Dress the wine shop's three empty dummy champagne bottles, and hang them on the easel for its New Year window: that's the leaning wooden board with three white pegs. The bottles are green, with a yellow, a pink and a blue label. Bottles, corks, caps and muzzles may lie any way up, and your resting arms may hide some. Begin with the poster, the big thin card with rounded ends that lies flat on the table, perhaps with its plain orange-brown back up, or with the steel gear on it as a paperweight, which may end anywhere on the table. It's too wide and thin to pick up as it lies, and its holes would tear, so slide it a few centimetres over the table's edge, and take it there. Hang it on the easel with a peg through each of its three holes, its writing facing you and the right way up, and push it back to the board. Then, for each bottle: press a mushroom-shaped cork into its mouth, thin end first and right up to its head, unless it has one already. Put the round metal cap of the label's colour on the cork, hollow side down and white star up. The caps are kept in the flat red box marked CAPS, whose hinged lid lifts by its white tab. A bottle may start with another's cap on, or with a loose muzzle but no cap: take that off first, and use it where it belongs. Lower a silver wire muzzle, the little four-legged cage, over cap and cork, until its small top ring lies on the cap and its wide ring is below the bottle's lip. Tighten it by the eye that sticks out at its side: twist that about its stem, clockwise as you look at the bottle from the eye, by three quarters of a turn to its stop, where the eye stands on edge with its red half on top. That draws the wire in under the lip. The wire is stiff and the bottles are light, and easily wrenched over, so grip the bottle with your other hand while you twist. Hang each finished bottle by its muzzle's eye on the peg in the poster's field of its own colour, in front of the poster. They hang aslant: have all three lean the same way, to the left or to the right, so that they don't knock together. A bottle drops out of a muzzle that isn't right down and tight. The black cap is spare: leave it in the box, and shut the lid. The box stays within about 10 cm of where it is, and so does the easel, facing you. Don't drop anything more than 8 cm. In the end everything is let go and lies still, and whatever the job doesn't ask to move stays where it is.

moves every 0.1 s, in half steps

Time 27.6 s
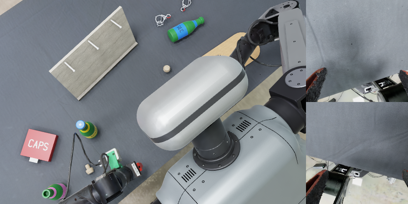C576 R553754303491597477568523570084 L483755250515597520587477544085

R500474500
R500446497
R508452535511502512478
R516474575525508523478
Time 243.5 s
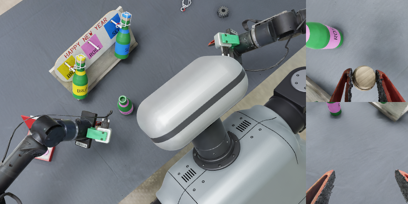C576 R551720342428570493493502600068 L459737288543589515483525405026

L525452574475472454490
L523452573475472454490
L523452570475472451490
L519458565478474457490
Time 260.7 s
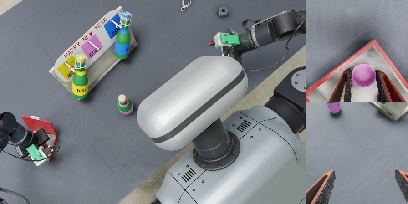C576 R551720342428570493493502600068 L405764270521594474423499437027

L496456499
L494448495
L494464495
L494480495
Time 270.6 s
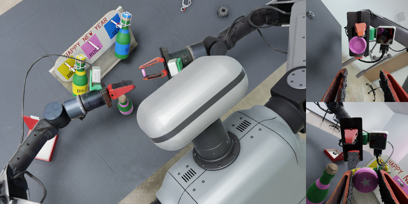C576 R495710324407496462470448580027 L487710314592500539521417449037

R448486478523456465490 L437510410504488555500
R462482487516478477490 L456502446505490532500
R457478486521482474490 L457504445505490532500
R460498473533476457490 L453514431506486543500
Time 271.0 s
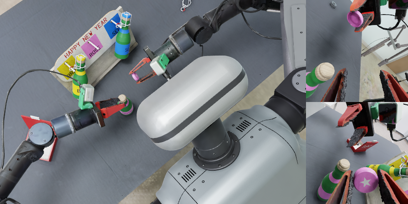C576 R489712321420524445441453566027 L479713301586526544547428450037

R453488469538470453490 L438510411510482552500
R455486466535474451490 L431512410510478552500
R458490466535480451490 L434510410509478549500
R463498463536484452490 L435510411509478549500
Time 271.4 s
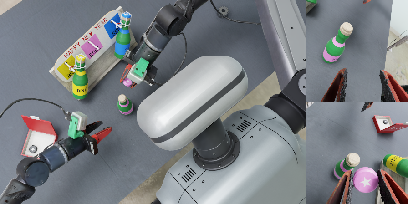C576 R483714317450568447415471544027 L465718281562553557578456455037

R470506460536486452490 L434510410508478550500
R476516457536490452490 L437510410505476551500
R477524455538494453490 L438510408504476549500
R481530454534496458490 L450508418500480541500
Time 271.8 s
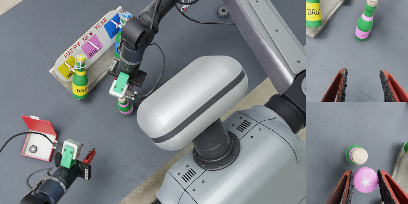C576 R480720314480592468408493538027 L452720265531568567594489468037

R485534455530496463490 L459508430498482534500
R491522464518496478490 L480502461499492520500
R491506472503496493490 L497500485
R499502489
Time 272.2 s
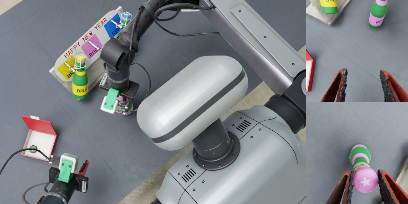C576 R478722308492597478407501536027 L448721258518571568597500474037

L504498501
L504498501
L504498501
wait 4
R502508501
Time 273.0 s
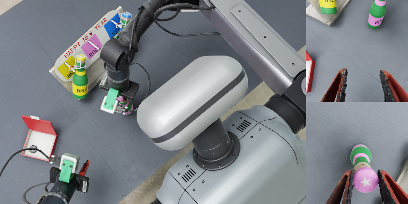C576 R478723308493597477407501536027 L448720258519571568596500474037

R505514504499500502490
R505516504
R502514504
R499508502
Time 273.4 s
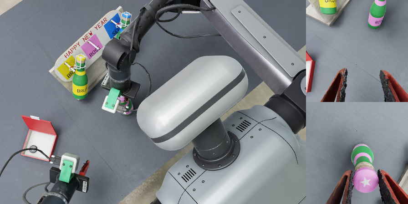C576 R479725309493597477407502537027 L448720258519571568596500474037

hold
hold
hold
hold
hold
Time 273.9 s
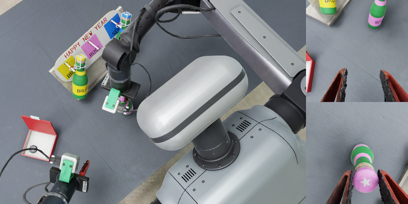C576 R479726309493597477407502537027 L448720258519571568596500474037

R497502500
hold
R500504500
R500506500
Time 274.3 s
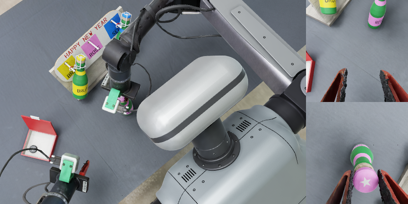C576 R478726309492597477407502537027 L448720258519571568596500474037

R500506500
R500506500
R500508500
R500510500
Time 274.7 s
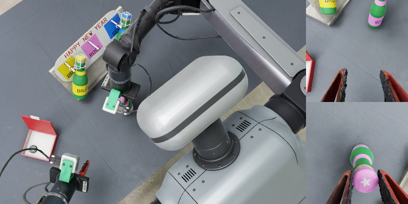C576 R478727309492597477407501536027 L448720258519571568596500474037

R500506500
hold
hold
hold
R499502502500500500520
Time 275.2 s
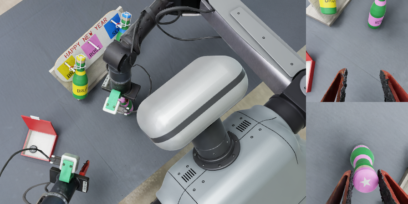C576 R478728308492597476407501536027 L448720258519571568596500474037

R499502502500500500520
R500500500500500500516
hold
hold
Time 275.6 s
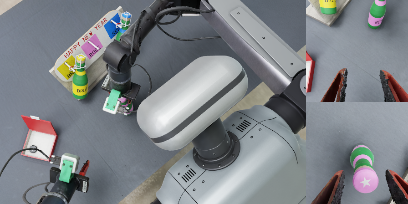C576 R478728308492597476407502536046 L448720258519571568596500474037

hold
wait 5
R499496502 L482506522497502500463
R499494502 L466510545493502502463
R500492500 L449512575488504506478
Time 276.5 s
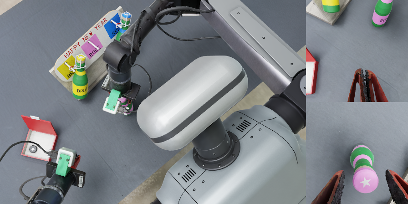C576 R478728309492597476407502536046 L444723263518575564596500473002

R502492501 L441510591484506507500
R500490503 L438508602481508508500
R500488503 L439508603478508508500
R500486503 L439508603474506510500
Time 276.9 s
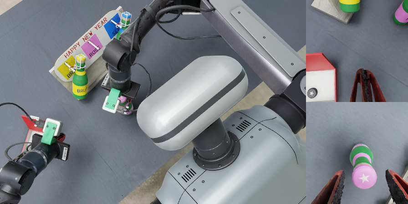C576 R478726309492597477407501536046 L430726279515585550595500470000

R500484503 L438508602470504512500
R502480504 L439508597467504512500
R502476504 L441510594466504513500
R500476503 L444514581464504512500
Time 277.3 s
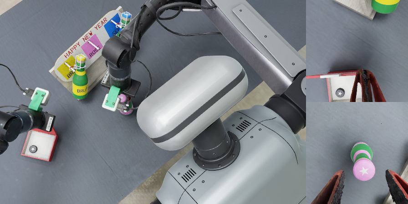C576 R479723310493597477407502537046 L416729295507596526595502468000

R500476503 L449518566463504511500
R502478501 L455524543463504511500
R500478503 L462526528464504509500
R499486502 L482516516479502504500
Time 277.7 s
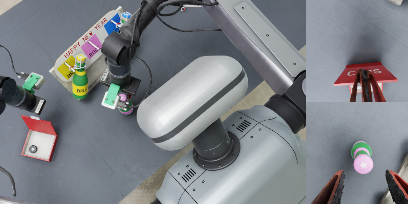C576 R479720310493597477407502537046 L406732301499600503594502466000

R500492500 L501508511493500499500
L503502503
hold
hold
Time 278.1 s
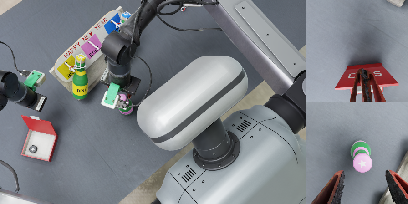C576 R479719311492597477407501537046 L406732303499600500594501465000

L500502497
hold
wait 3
L498518490
L495534481
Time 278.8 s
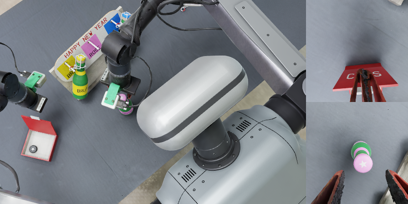C576 R479719311492597477407501536046 L406735302500600499594500465000

L494538472
L494530472
L493510474
L492496475
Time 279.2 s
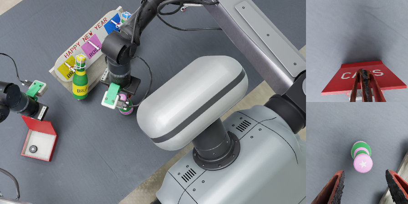C576 R479719310492597477407501536046 L405739296501600498594499466000

L490486468
L489484460
L482486446
L481492435
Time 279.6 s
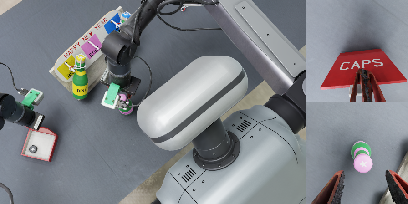C576 R479719310492597477407501536046 L403737288500600499594499465000

L480502430
L480512430
L482524434
L482532436
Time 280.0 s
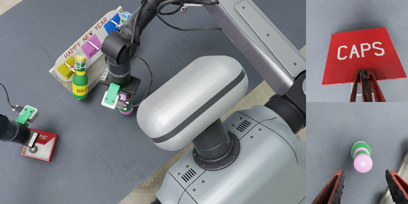C576 R479719310492597477407501536046 L400740275500600499594499465000

L484540443
L488548449
L490554458
L492558465
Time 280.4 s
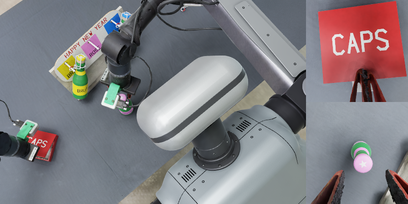C576 R479719310492597477407501536046 L398748267500600499594499465000

L495550478
L496542486
L497530495
L498524499
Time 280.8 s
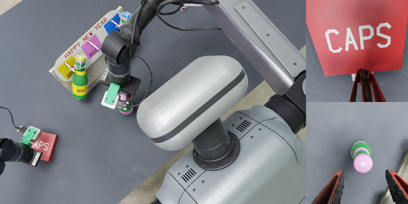C576 R479719310492597477407501536046 L397757263501600499594499466000

L499508502
L497496503
L499470504
L500450503
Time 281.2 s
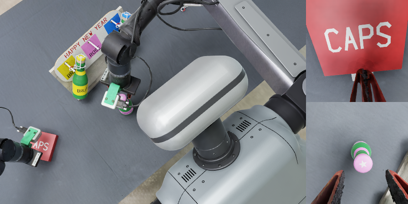C576 R479719310492597477407501536046 L398755263501600499594499465000

L499460504
L496482502
L502496501
hold
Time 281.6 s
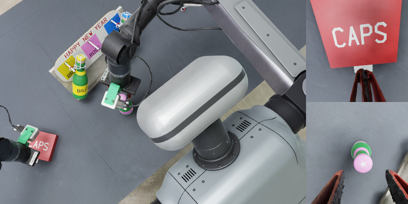C576 R479719310492597477407501536046 L397752263500600499594500465000

hold
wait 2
R513504529498504499506
R525508554497508495506
R540514587495516493500
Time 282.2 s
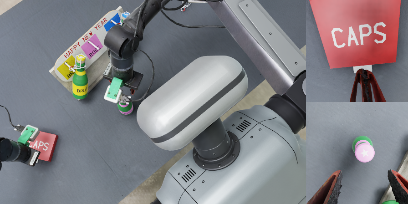C576 R481719314493597476407503537051 L397752263500600499594500465000

R547518600495518493500
R554520608495520496500
R557520608495522496500
R558522609495522496500
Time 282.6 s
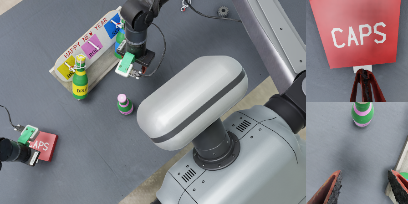C576 R491722335492596474412506547051 L397752263500600499594500465000

R557522608495522496500
R558522606495524496500
R559522605497524497500
R560522603497524500500
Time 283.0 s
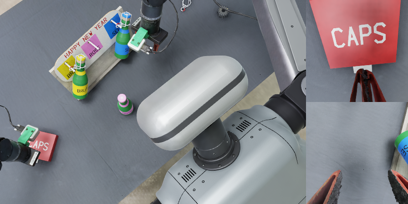C576 R501725355489596473419507558051 L397752263500600499594500465000

R562522602497524500500
R563524600497524500500
R563526600497524500500
R564526599497526500500
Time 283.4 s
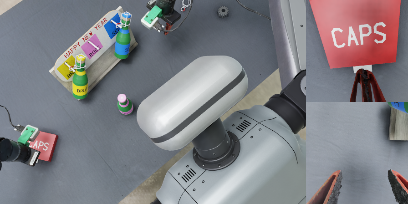C576 R511728373484595473428507569051 L397752263500600499594500465000

R564528599499526502500
R564530596500526503500
R565532594500526503500
R566534593500526503500
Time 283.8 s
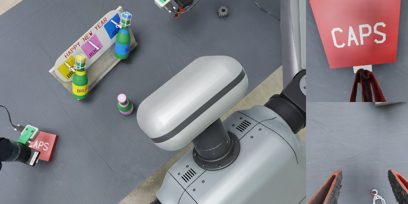C576 R521732392477595477439504579051 L397752263500600499594500465000

R566536593500526503500
R565542589500526503500
R563548587502528501500
R561558580500528500500
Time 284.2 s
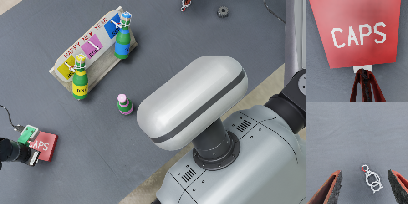C576 R532739411470594483454501589051 L397752263500600499594500465000

R560564575499528502500
R547566556497524500500
R537566540497520500500
R519544515498510499500
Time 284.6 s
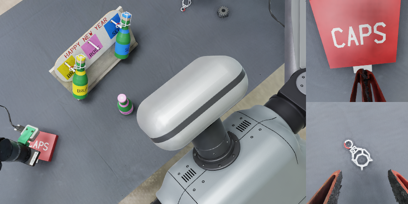C576 R541748423466593488468500595051 L397752263500600499594500465000

R503524497
R495510493
R495506496
R498506496
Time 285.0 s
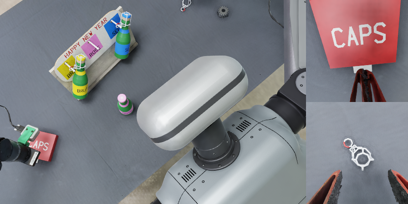C576 R542751423466593488469501595051 L397752263500600499594500465000

R498506496
R498504496
R500504497
hold
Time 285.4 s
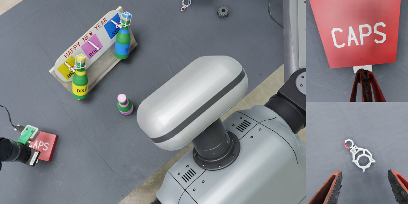C576 R541751422467593488469501595051 L397752263500600499594500465000

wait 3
R494516498
R488534496
R485542493
R485540493
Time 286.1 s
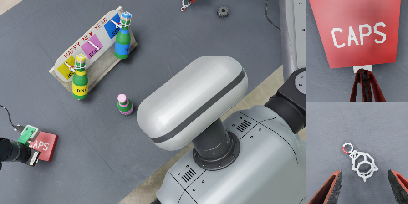C576 R540757422467593488469501595051 L397752263500600499594500465000

R487532494
R489526494
R493520497
R494518498
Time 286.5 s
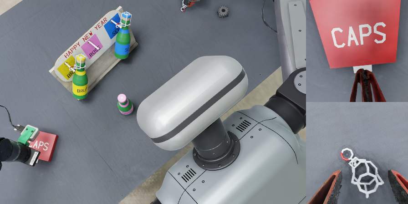C576 R538761421467594488469502595051 L397752263500600499594500465000

R497510500
R497504500
R500500503
hold
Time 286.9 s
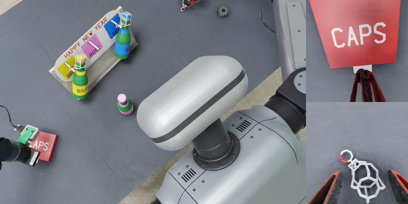C576 R537762420467594487469502595051 L397752263500600499594500465000

R500500503500502500460
R500500503500500500460
R500500500500500500463
R500500500500500500468
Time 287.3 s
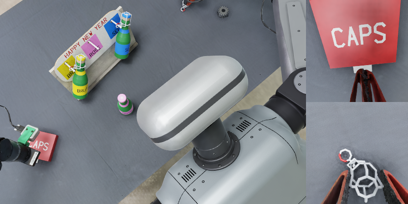C576 R538762421467594488469502595033 L397752263500600499594500465000

R500500500500500500468
R500500500500500500468
R500494500
R500488500
R502476501
R502468501
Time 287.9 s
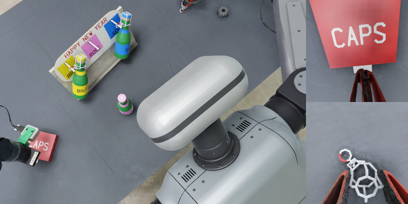C576 R536761419467593486468503595033 L397752263500600499594500465000

R505458507
R507450511
R505464509
R505480509
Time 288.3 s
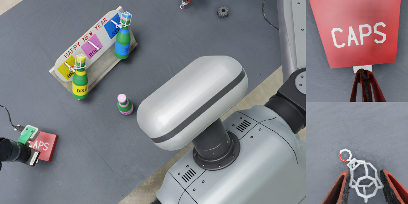C576 R536755419467593486468502595033 L397752263500600499594500465000

R506492505
R505496504
R505496504
R503498503
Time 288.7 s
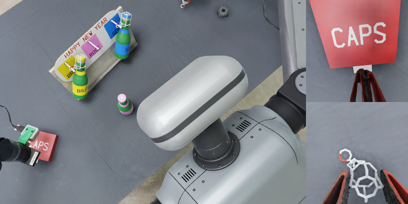C576 R537754420467593487468502595033 L397752263500600499594500465000

hold
hold
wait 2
R479484478497502500490
R459470456493502499490
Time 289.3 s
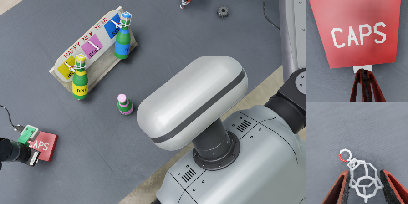C576 R535753417467593486470504595033 L397752263500600499594500465000

R439452435492500501490
R430446428493500502490
R427442422495500503490
R431444426
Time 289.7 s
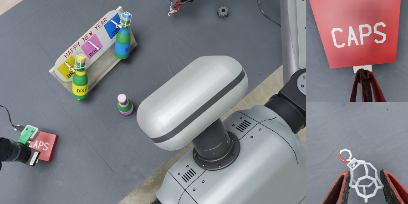C576 R522743403467592482473509596033 L397752263500600499594500465000

R431444423499500502490
R431444420499502502490
R430444418499500504490
R426444414501498506490
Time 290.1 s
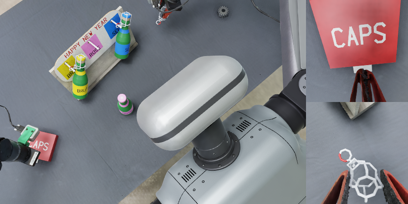C576 R511733388465592482478511597033 L397752263500600499594500465000

R427444412502500504490
R428444411502500504490
R429446406502498507490
R432448406502500507490
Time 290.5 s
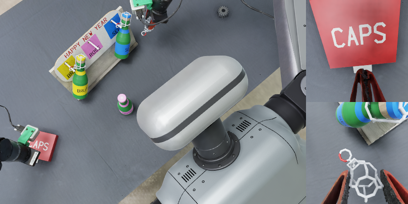C576 R500724374463591484482510598033 L397752263500600499594500465000

R432452403502500507490
R433452402502498507490
R437456394503498505490
R438458393505500507490
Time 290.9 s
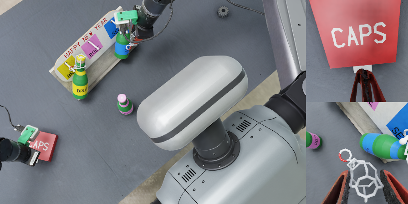C576 R487715355459590487488508599033 L397752263500600499594500465000

R443464386505498507490
R448468383503498505490
R455480378503498503490
R460488375504498501490
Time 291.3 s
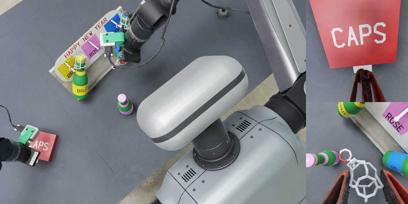C576 R479710337456589491492506599033 L397752263500600499594500465000

R475508369505496497490
R486522368506494492490
R499536383506492487490
R511546398503492484490
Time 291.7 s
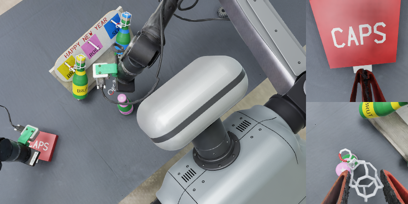C576 R476713316461592497494501600033 L397752263500600499594500465000

R511534436500494490490
R505516465498494496490
R501506486
R502504494
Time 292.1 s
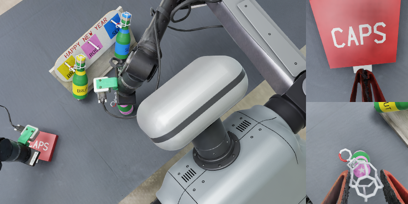C576 R477716309464593495491502600033 L397752263500600499594500465000

R501502496
R501502496
R501502496
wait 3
R500508497
R500514497
R501518498
R501516498
